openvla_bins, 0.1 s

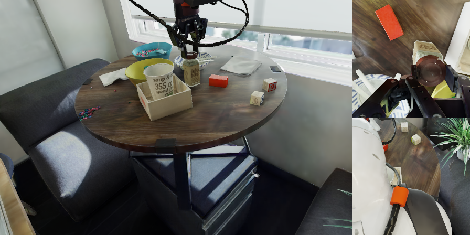R 44 -208 686, 11 82 57, -80 41 -44, 44. Camera 366, -11 -80 -59

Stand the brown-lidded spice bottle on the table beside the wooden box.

128 128 128 128 128 128 10
